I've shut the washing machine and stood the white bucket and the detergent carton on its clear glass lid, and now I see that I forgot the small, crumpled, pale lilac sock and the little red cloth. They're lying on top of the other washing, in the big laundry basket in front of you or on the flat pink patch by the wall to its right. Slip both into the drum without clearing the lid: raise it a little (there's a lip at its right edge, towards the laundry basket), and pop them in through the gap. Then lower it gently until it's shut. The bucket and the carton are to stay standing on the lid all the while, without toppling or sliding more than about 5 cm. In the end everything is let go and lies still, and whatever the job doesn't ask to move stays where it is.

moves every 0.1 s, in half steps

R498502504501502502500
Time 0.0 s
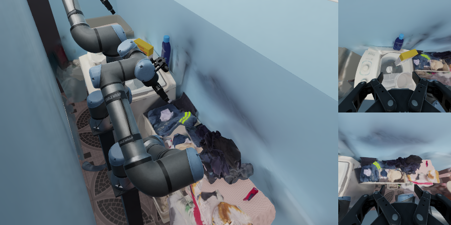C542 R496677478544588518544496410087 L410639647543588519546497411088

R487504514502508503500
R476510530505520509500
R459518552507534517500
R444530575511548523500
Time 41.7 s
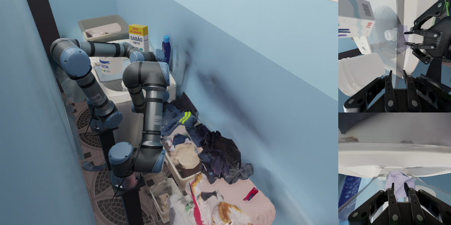C542 R448748614448526581416500446034 L436723593437569536532565431036

R366526671 L500500504
R398518622 L500500504
R435512575 L500500504
R465506539 L500500504
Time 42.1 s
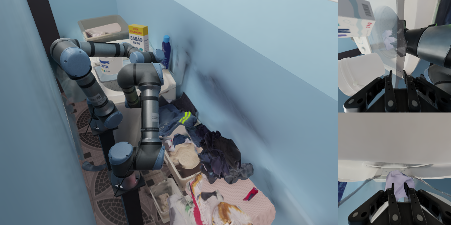C542 R435750630448526581416500446034 L436723593437569536532565431036

R483504519 L500498504
R493502509 L500498504
R498502504 L500500504
L500500504
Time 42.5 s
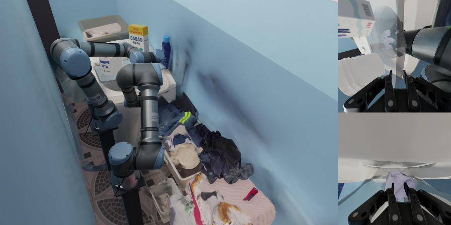C542 R433750632448526581416500446034 L436723593437569536532565431036

L500500504
L500500504
L500500504
R502500499500500500540 L500498504
R502500499500500500540 L500498504
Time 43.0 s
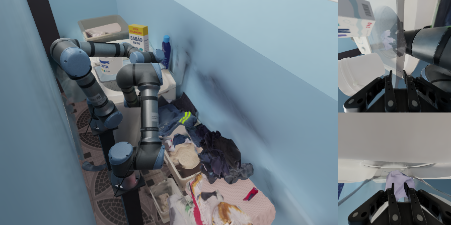C542 R433750632448526581416500446034 L436723593437569536532565431036

R502500499500500500540 L500500504
R500500500500500500540 L500500504
R500500500500500500540 L500500504
R500500500500500500533 L500500504
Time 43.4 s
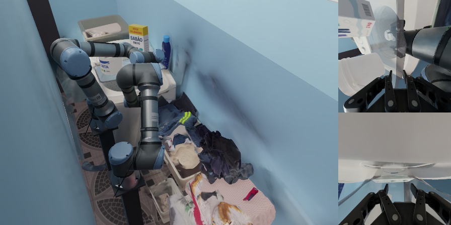C542 R433750632448526581416500446072 L436723593437569536532565431036

R500500500500500500517 L500498504
R500500500500500500513 L500500504
R500498500500500500510 L500498504
L500500504
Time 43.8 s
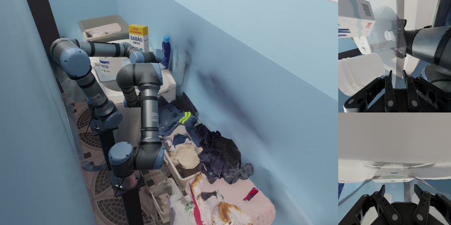C542 R433751632448526581416500446087 L436723593437569536532565431036

L500500504
L500500504
L500500504
L500500504
L500498504
L500500504
L500500504
L500500504
L500500504
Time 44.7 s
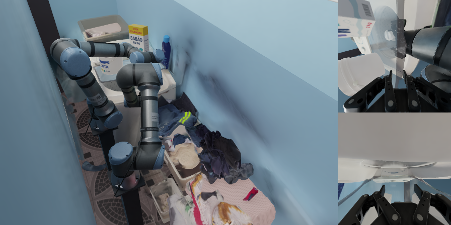C542 R433750632448526581416500446087 L436723593437569536532565431036

L500498504
L500498504
L500498504
L500500504
L500500504
L500500504
R520500486 L500500504
R570496445498500497500 L500500504
R637488382497500495500 L500500504
R699476305494500494500 L500498504
R671478326495500496500 L500498504
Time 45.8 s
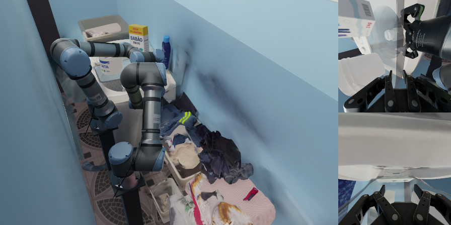C542 R447749621449528581416501446087 L436723593437569536532565431036

R688468272 L500500504
R633474323 L500500504
R639466275 L500500504
R598472327 L500500504
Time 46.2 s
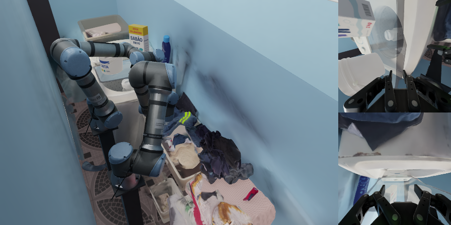C542 R466746596449530581416500446087 L436723593437569536532565431036

R597466290 L500500504
R583464285 L500500504
R565466307 L500500504
R543474356 L500500504
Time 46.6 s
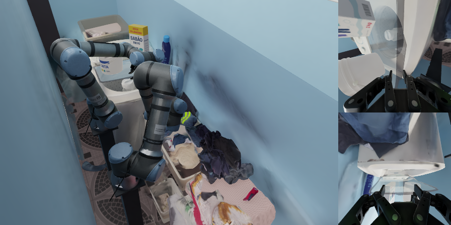C542 R477742572449530581416500446087 L436723593437569536532565431036

R524482410 L500498504
R511490452 L500498504
R506496478 L500498504
R502498492 L500500504
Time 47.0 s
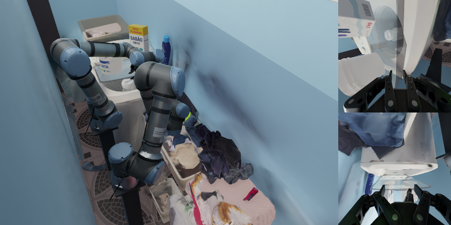C542 R479740563449530581416500446087 L436723593437569536532565431036

L500500504
R500502507 L500500504
R499502510 L500500504
R499502510 L500500504
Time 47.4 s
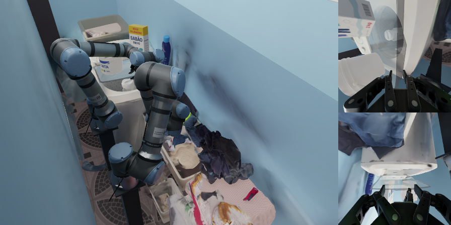C542 R479740563449529581416501446087 L436723593437569536532565431036

R498502508 L500500504
R499502505 L500498504
L500500504
L500500504
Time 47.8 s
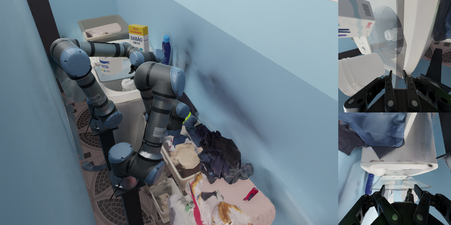C542 R479740564449530581416501446087 L436723593437569536532565431036

L500500504
L500500504
L500500504
R505498497498502501500 L500500504
R518494499497506502500 L500498504
R538488498493512504500 L500498504
R565480497489518504500 L500500504
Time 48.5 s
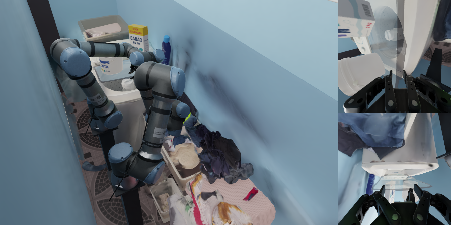C542 R481740564450530581415499448087 L436723593437569536532565431036

R592472495482524506500 L500500504
R617466487478532506500 L500500504
R639458476475538508500 L500500504
R656452462470544508500 L500500504
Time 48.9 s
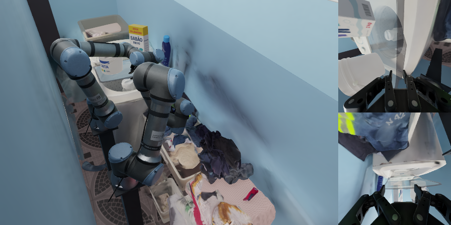C542 R494737563459536584409492459087 L436723593437569536532565431036

R668448443467548510500 L500498504
R675444423463552512500 L500498504
R676440401461556513500 L500500504
R671438377461558516500 L500500504
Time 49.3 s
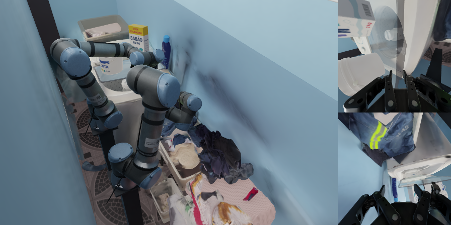C542 R514731555475548584403483481087 L436723593437569536532565431036

R661438355459560517500 L500500504
R647440335459560517500 L500500504
R631442319458558520500 L500500504
R610444308460556519500 L500500504
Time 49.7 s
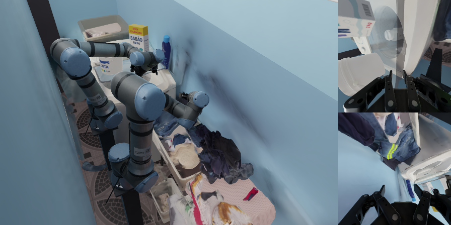C542 R533724536492561579404475509087 L436723593437569536532565431036

R587446301461554521500 L500500504
R566450299464552518500 L500500504
R545454307466548517500 L500500504
R527460317470544515500 L500498504
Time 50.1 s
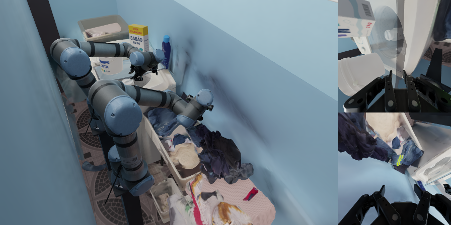C542 R542718513502572569410471533087 L436723593437569536532565431036

R512466335474538515500 L500500504
R502470357478534513500 L500500504
R497476384481526511500 L500500504
R496482414486520508500 L500500504
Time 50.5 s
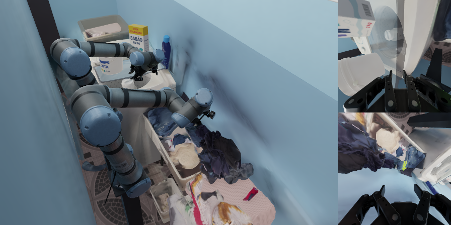C542 R543714495507579561418470549087 L436723593437569536532565431036

R495488445491512505500 L500500504
R498492469495508503500 L500498504
R500494484 L500500504
R500496493 L500500504
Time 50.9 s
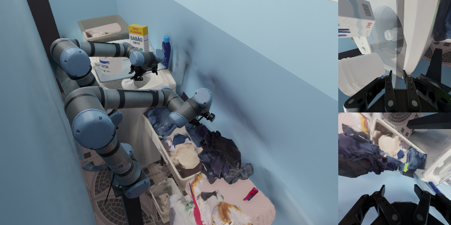C542 R542714490508581558421470553087 L436723593437569536532565431036

R501496497 L500500504
L500500504
L500500504
L500500504
L500498504
L500498504
L500500504
L500500504
R521506485497504499500 L500500504
R574520440486520504500 L500500504
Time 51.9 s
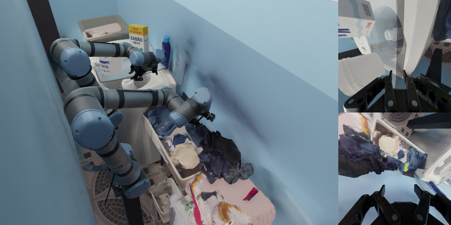C542 R543713489509581558421470554087 L436723593437569536532565431036

R646542366472542507500 L500500504
R711566275455564515500 L500500504
R682560296460556512500 L500500504
R634546341469542511500 L500498504
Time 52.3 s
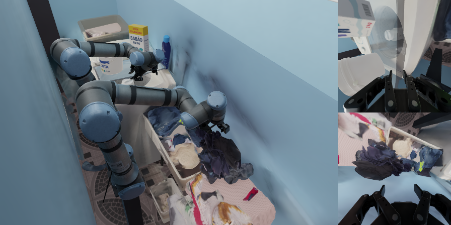C542 R563719470516589543435477572087 L436723593437569536532565431036

R640558284464550514500 L500498504
R650574210457562521500 L500500504
R624566244462554518500 L500500504
R590552301471540514500 L500500504
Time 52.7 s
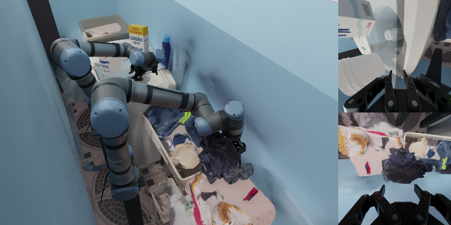C542 R580726443518595525454485587087 L436723593437569536532565431036

R576558270469544518500 L500500504
R564560254468544521500 L500500504
R550550292473538518500 L500500504
R535544318477532516500 L500500504
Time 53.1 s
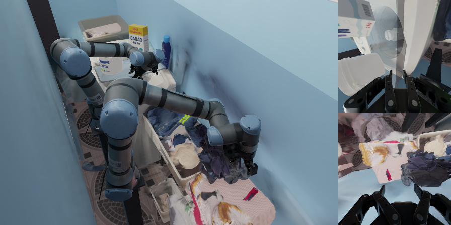C542 R588732416514598511470494595087 L436723593437569536532565431036

R518530380485520511500 L500500504
R510520427492512507500 L500498504
R505512460496506505500 L500500504
R502508480 L500500504
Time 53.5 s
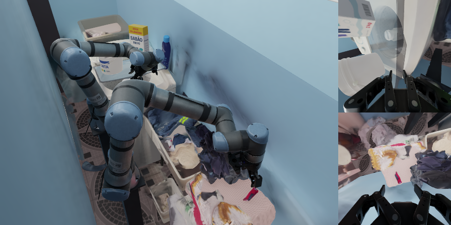C542 R590735405511599505477497597087 L436723593437569536532565431036

R499504491 L500500504
R500504496 L500500504
L500500504
L500500504
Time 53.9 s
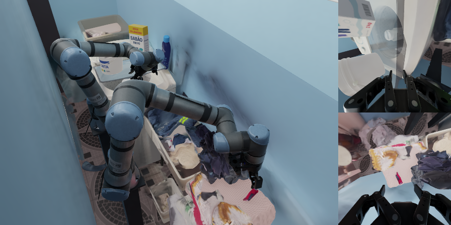C542 R590735404510599505477498597087 L436723593437569536532565431036

L500498504
L500498504
L500500504
L500500504
R509518504499496498500 L500500504
R528570512499484498500 L500500504
R550642522496468498500 L500500504
R563712533495454499500 L500500504
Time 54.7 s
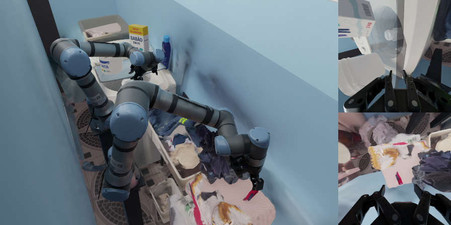C542 R593743405511599505471498596087 L436723593437569536532565431036

R562756538494444497500 L500500504
R546710531495454499500 L500500504
R532702530496456498500 L500498504
R519660524496466498500 L500500504
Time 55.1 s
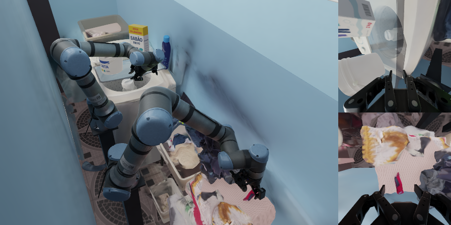C542 R600769409511599505453501588087 L436723593437569536532565431036

R510612517497476499500 L500500504
R504572511499484498500 L500500504
R501540506500492500500 L500500504
R499520503 L500500504
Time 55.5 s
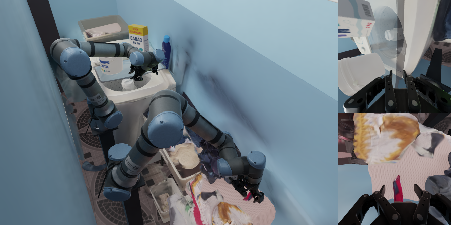C542 R601780411511599505446502584087 L436723593437569536532565431036

R499510503 L500500504
R499504503 L500500504
L500498504
L500498504
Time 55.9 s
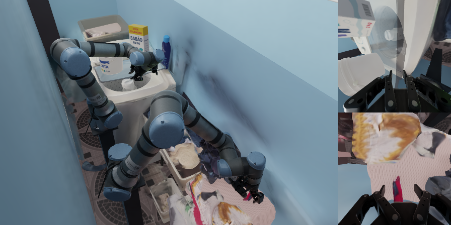C542 R600781411510599505445501584087 L436723593437569536532565431036

L500500504
L500500504
L500500504
R501500497 L500500504
R501502497497500499500 L500500504
R502504496 L500498504
R501506495 L500500504
R502506496 L500500504
R502506496 L500500504
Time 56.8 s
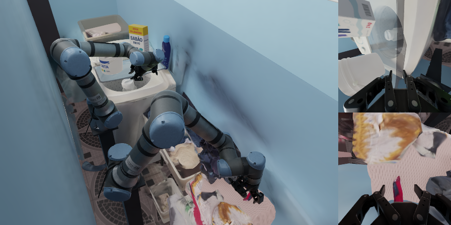C542 R601781411511599504445502584087 L436723593437569536532565431036

R502506496 L500500504
R502506496 L500500504
R504506495 L500500504
R504506495 L500500504
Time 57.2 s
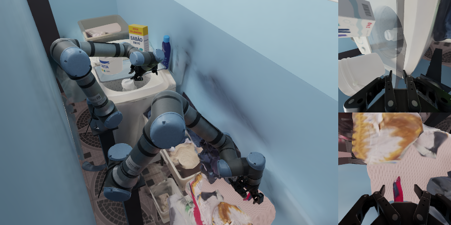C542 R601782411511599504445502584087 L436723593437569536532565431036

R504506495 L500500504
R504506495 L500498504
R504506495 L500498504
R505504497 L500498504
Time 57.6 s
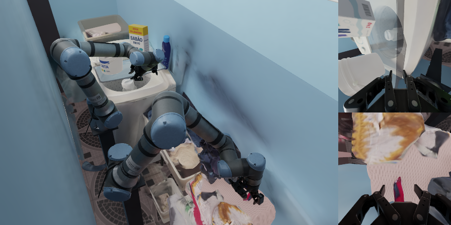C542 R601783410511599504445502584087 L436723593437569536532565431036

R503504498 L500500504
R503504498 L500500504
R503506498 L500500504
R503506498 L500500504
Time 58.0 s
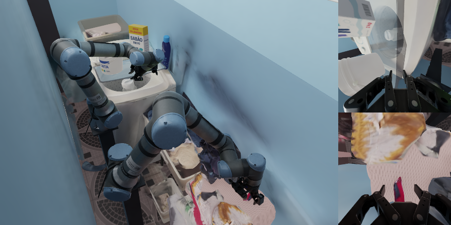C542 R601784410511599504445502584087 L436723593437569536532565431036

R502506499 L500500504
R502506499 L500498504
R502506499 L500498504
R502506499 L500500504
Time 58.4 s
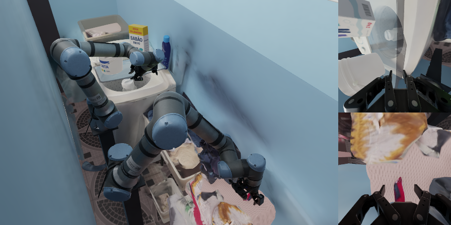C542 R602784410511599504445502584087 L436723593437569536532565431036

R501506497 L500500504
R502506499 L500500504
R502506499 L500500504
R502506499 L500500504
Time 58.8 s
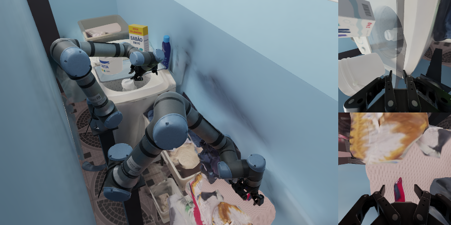C542 R602785410511599504445502584087 L436723593437569536532565431036

R502506499 L500500504
R502506499 L500500504
R502506499 L500500504
R502506499 L500500504
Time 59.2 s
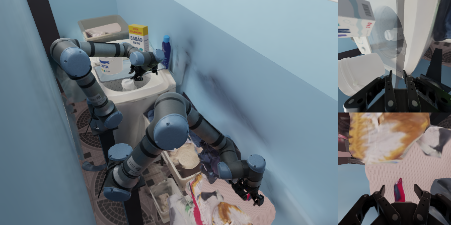C542 R602786410511599504445502584087 L436723593437569536532565431036

R502506499 L500500504
R500506500 L500498504
R500506500 L500500504
R500506500 L500500504
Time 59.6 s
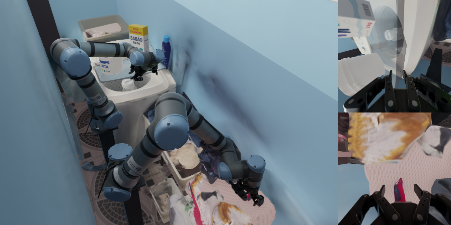C542 R602786410511599504445502584087 L436723593437569536532565431036

R500506500 L500500504
R499508498 L500500504
R500508500 L500500504
R500508500 L500500504
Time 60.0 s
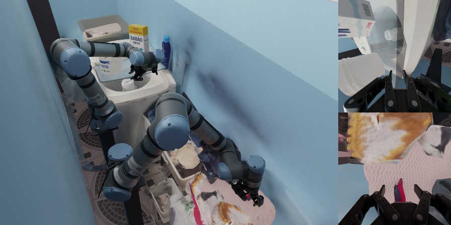C542 R602787410511599504445502584087 L436723593437569536532565431036

R500506500 L500500504
R500506500 L500500504
R500506500 L500500504
R500506500 L500500504
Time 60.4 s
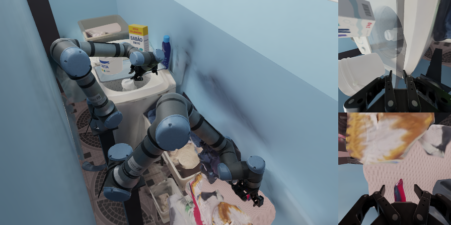C542 R602788410511599504445503584087 L436723593437569536532565431036

R500508500 L500500504
R500508500 L500500504
R500500500 L500498504
L500498504
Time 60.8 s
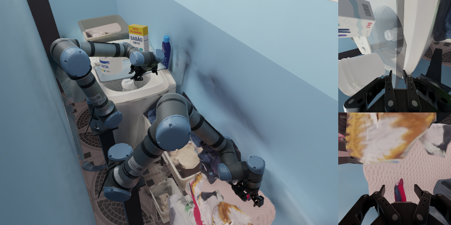C542 R602788410511599504445503584087 L436723593437569536532565431036

R498498501 L500500504
R498496501 L500500504
R500494500 L500500504
R500492500 L500500504
R503490501 L500500504
